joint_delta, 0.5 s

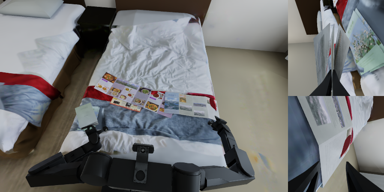R joints -30 65 49 -62 -1 7 -14, 510 -552 35, 89 13 -44, 45 -32 83, 42. L joints -16 -64 -25 127 -33 11 -78, 315 398 119, 80 54 -24, -19 -13 -97, 1. Camera -101 -2 1152, 57 3 -82, 9 -100 3

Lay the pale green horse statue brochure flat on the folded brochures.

R498497503505504503498501 L499501502494501501502499
